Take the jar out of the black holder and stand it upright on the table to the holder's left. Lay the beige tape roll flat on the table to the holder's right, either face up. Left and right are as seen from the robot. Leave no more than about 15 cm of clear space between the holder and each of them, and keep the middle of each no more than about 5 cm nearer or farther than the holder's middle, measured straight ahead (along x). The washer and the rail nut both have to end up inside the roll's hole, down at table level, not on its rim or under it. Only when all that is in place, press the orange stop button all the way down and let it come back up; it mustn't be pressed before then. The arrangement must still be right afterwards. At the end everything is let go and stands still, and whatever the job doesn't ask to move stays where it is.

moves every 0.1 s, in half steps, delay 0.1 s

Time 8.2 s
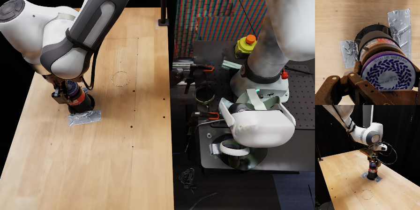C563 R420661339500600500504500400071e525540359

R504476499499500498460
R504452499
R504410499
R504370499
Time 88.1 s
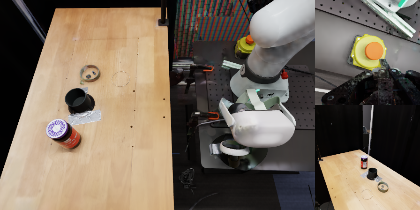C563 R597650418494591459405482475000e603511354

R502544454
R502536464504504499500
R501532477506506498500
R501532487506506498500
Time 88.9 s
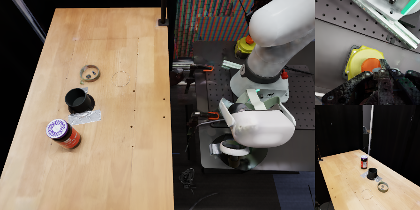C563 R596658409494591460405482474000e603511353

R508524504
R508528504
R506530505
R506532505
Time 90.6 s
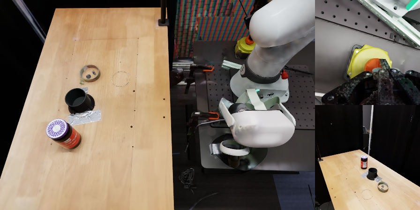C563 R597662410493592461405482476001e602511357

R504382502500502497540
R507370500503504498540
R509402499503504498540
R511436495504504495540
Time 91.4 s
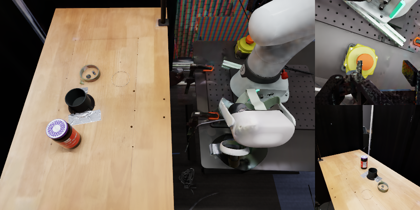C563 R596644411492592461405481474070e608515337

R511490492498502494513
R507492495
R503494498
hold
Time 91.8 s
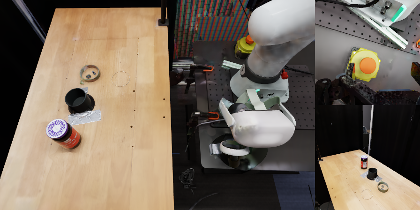C563 R598643410494592460405483475088e608515336

hold
hold
hold
hold
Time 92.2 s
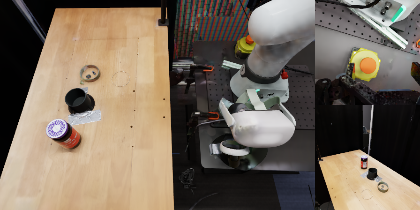C563 R598642410494592461404484476088e608516335

hold
hold
hold
hold
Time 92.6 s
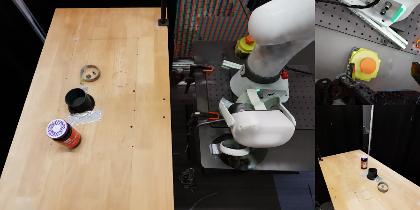C563 R598642410494592461404484476088e608516335

hold
hold
hold
hold
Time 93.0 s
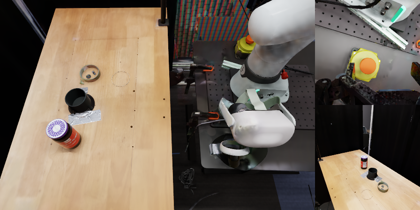C563 R598642410494592461404483476088e608516335

hold
hold
hold
hold
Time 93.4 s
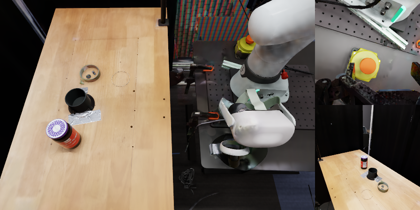C563 R598642410494592461404483476088e608516335

done
